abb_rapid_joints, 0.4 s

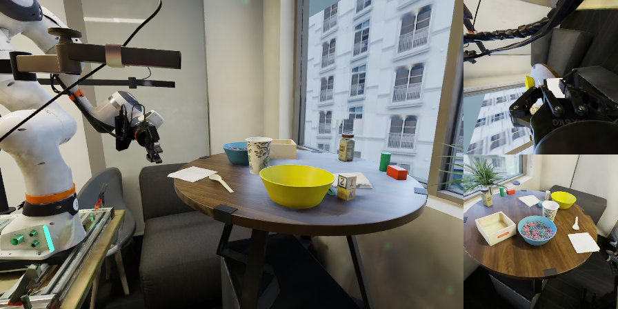R joints -1 -25 60 -157 -38 103 49, 292 81 62, 37 -85 -37, -13 35 -93, 36. Camera 383 -758 243, 18 96 -22, 98 -19 -1
MoveAbsJ [-1.1,-25.2,59.8,-157.4,-38.2,102.8,48.7], vmax, fine, tool0;
g_MoveTo 35.9;

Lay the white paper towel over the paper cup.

MoveAbsJ [-15.1,-4.5,73.5,-152.9,-51.0,93.4,64.1], vmax, fine, tool0;
g_MoveTo 37.0;
